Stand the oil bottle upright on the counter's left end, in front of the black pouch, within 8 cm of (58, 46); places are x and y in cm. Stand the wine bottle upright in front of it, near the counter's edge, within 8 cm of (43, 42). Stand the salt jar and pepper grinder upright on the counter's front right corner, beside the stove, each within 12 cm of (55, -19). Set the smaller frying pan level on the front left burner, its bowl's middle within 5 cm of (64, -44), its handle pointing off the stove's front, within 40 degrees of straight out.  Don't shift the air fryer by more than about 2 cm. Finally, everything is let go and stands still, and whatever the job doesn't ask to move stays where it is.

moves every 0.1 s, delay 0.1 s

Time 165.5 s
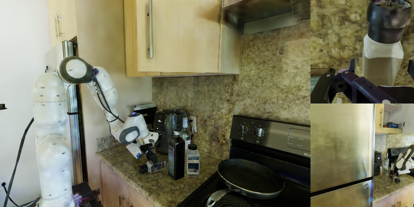C508 R496629473527594519450497587082e414489415

R509513507
R509514506
R509514505
R509512504
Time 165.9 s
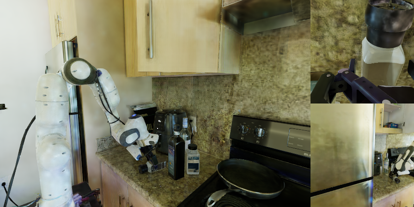C508 R496631474527594519450497587082e416490417

R510509504
R510506504
R510504504
R509504504500498498460
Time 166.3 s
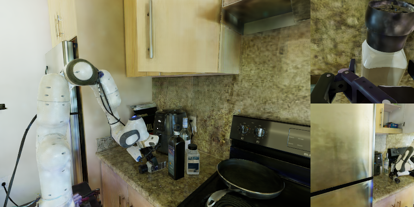C508 R496633474527595519450497587082e418491418

R509504504500498498460
R507504503500499499460
R505504502500499499460
R503502502500500500460
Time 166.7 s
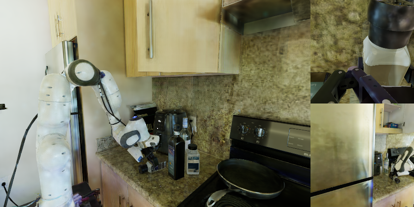C508 R498633474528594519449497586058e419491419

R500502501500500500460
R499502501500500500460
R498502501500500500460
R498502500
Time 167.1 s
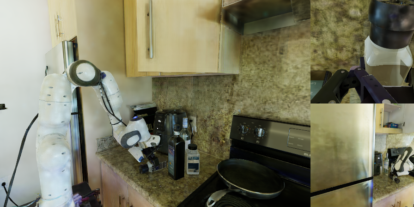C508 R499633475528594520449497586055e420492420

R498502500
R498502500
R498502500
R498502499
R498502499
R498502499
R498502499
R498502499
R498502499
R498502499
R498502499
R498502499
R498502499
R498502499
R498502499
R498502499
R498500499
R498498499
R498495499
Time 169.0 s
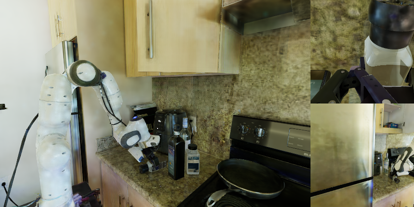C508 R499633475528594520449497586055e420492420

R498492498
R498489498
R498486498
R498486498
